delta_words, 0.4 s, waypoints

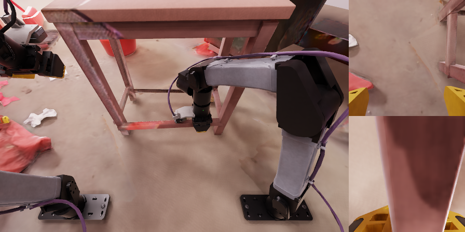R 99 500 353, 6 99 -9, -3 9 100, 18. L -356 254 359, -1 89 46, 100 0 2, 71. Camera 563, 0 77 63, 100 0 0

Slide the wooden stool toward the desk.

R up 4 away 10 tipnear 3 open 39 L right 6 down 20 away 16 tipaway 1 cw 9 tipright 2 close 1
